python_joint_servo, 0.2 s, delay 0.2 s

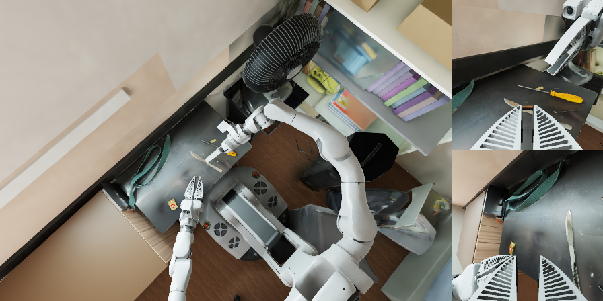R joints 8 -46 -100 -61 137 -63 10, 625 -53 152, 19 79 -59, 15 -61 -78, 33. L joints -18 71 136 -114 -80 -9 -6, 596 63 112, 57 -72 -39, -77 -64 5, 15. Camera 415 35 1300, 15 -15 -98, -70 -71 0
right.servo_j([0.138, -0.811, -1.752, -1.069, 2.396, -1.097, 0.177])
right.gripper.move(0.033)
left.servo_j([-0.322, 1.231, 2.372, -1.992, -1.391, -0.161, -0.109])
left.gripper.move(0.015)

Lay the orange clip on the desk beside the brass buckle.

right.gripper.move(0.034)
left.servo_j([-0.429, 1.280, 2.384, -2.046, -1.464, 0.028, -0.072])
left.gripper.move(0.012)
